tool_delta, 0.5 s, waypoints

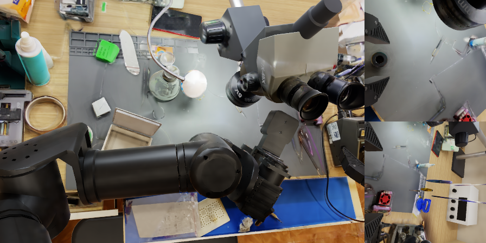R 539 542 147, -27 59 76, 94 1 33, 100. L 310 656 135, 19 91 38, 90 0 -43, 57. Camera 719, 24 93 28, 97 -26 0

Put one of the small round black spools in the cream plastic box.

R501500500500500500499 L484500532500500501486
